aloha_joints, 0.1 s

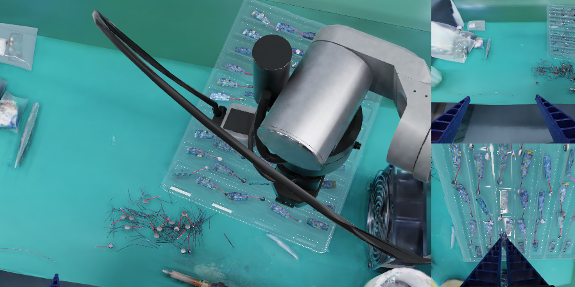R joints -66 -34 70 -80 -64 79 -98, 376 -119 28, 0 0 -100, 93 -37 0, 9. L joints 50 17 -11 -141 11 29 94, 235 227 98, 79 -10 -61, -14 -99 -1, 103. Camera 159 -9 881, 29 1 -96, 2 -100 0
[0.879, 0.296, -0.192, -2.458, 0.185, 0.511, 1.639, 1.00, -1.144, -0.599, 1.220, -1.389, -1.122, 1.376, -1.706, 0.09]

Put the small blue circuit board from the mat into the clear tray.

[0.879, 0.296, -0.192, -2.458, 0.185, 0.511, 1.639, 1.00, -1.136, -0.589, 1.226, -1.364, -1.115, 1.359, -1.721, 0.01]
